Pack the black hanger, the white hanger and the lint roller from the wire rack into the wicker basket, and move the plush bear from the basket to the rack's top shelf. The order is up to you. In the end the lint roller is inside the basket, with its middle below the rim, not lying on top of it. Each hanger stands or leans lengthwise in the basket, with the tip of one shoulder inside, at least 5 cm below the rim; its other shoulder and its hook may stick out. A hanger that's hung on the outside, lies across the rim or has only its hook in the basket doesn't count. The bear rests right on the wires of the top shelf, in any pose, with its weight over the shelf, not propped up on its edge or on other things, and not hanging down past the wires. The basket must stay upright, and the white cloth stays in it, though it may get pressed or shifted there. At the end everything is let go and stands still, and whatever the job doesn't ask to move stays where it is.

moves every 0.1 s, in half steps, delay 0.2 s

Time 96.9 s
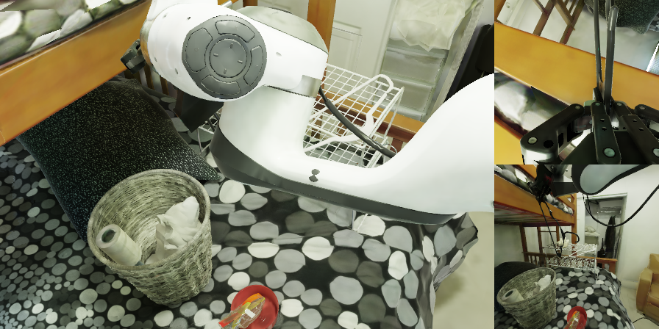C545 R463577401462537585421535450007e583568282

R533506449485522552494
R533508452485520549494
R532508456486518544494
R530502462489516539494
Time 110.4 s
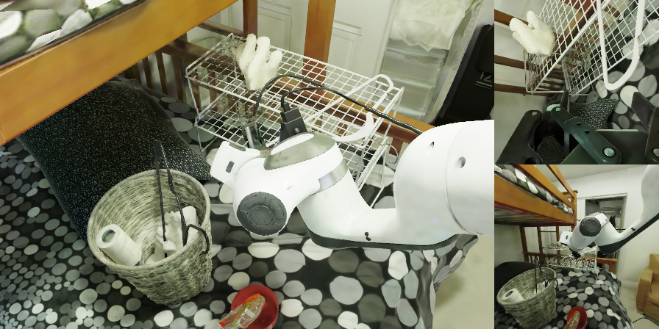C545 R508652419503544590537583458076e580570289

R500512459494490495500
R500512459494490495500
R501512463496492496500
R502510472497494497500
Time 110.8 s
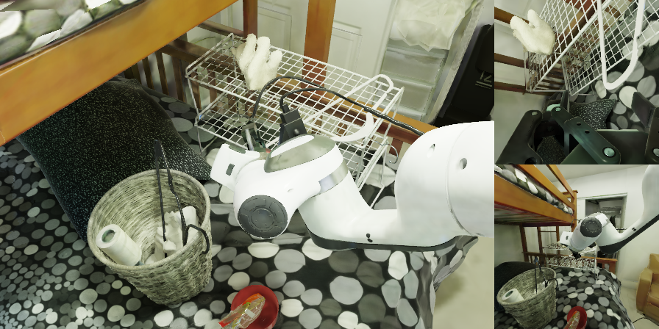C545 R508652418503544590539582458076e581569289

R501508484
R501504496
hold
R497502506
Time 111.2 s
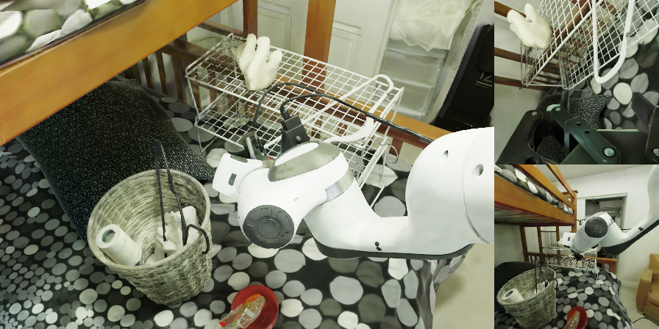C545 R508653413501545589541581458076e583569287

R497502506
R497502506
R497502506
R497502506
R499502507
R497502506
R497502506
R496500504
R496500504
